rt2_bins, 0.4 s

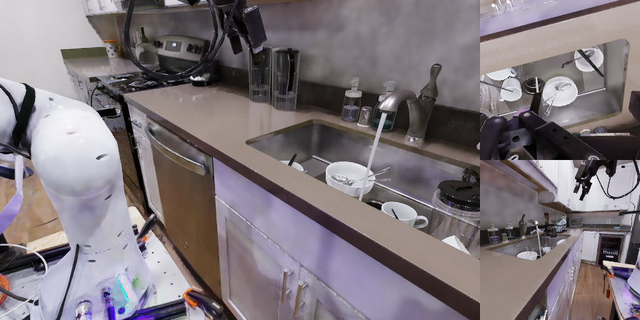R 348 -20 294, 36 6 -93, 19 97 14, 87. Camera -26 -490 364, 53 72 -46, 80 -60 -2

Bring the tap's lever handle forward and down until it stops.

0 227 105 155 117 98 128 1
